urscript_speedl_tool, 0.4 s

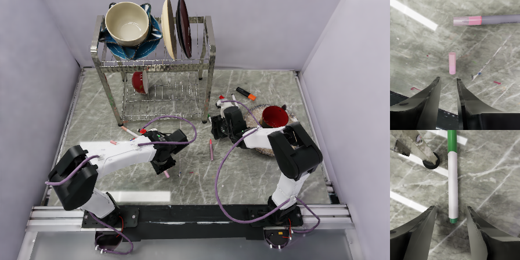R 122 935 552, -37 63 68, 91 8 42, 45. L -103 889 346, -17 94 28, 85 -1 52, 24. Camera 956, 2 87 50, 100 -2 0

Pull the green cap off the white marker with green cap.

speedl(in_tool([-0.001, 0.000, 0.006, 0.06, -0.04, -0.03]), a=5) # right
rq_move(123) # right
speedl(in_tool([-0.001, 0.001, 0.000, 0.00, 0.00, 0.00]), a=5) # left
rq_move(187) # left
